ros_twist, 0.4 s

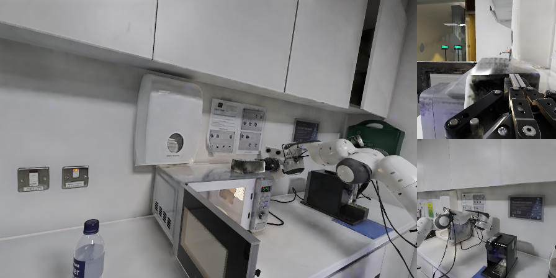R 686 195 292, -18 97 17, 98 19 0, 0. Camera -103 966 483, 85 -51 -10, -50 -86 12

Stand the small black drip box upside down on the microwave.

twist: {linear: {x: -0.016, y: 0.074, z: 0.000}, angular: {x: 0.00, y: 0.00, z: 0.00}}
gripper: {position: 0.000}
